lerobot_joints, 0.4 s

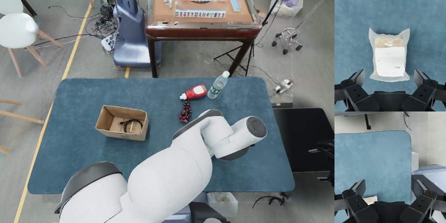R joints -12 -19 -29 -135 -11 116 11, 321 -562 299, -3 0 -100, -100 0 3, 85. L joints -40 34 -14 -99 11 132 -28, 410 -281 112, 1 0 -100, -97 -23 -1, 85. Camera 257 -14 874, 38 2 -92, 6 -100 1
{"right_j1.pos": -12.4, "right_j2.pos": -19.3, "right_j3.pos": -28.8, "right_j4.pos": -134.9, "right_j5.pos": -11.5, "right_j6.pos": 115.9, "right_j7.pos": 10.6, "right_grip.pos": 100, "left_j1.pos": -40.1, "left_j2.pos": 33.7, "left_j3.pos": -14.2, "left_j4.pos": -99.0, "left_j5.pos": 11.2, "left_j6.pos": 131.7, "left_j7.pos": -27.6, "left_grip.pos": 100}

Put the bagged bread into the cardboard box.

{"right_j1.pos": -12.4, "right_j2.pos": -19.3, "right_j3.pos": -28.8, "right_j4.pos": -134.9, "right_j5.pos": -11.5, "right_j6.pos": 115.9, "right_j7.pos": 10.6, "right_grip.pos": 100, "left_j1.pos": -40.2, "left_j2.pos": 35.8, "left_j3.pos": -14.3, "left_j4.pos": -96.3, "left_j5.pos": 11.2, "left_j6.pos": 130.7, "left_j7.pos": -27.4, "left_grip.pos": 100}
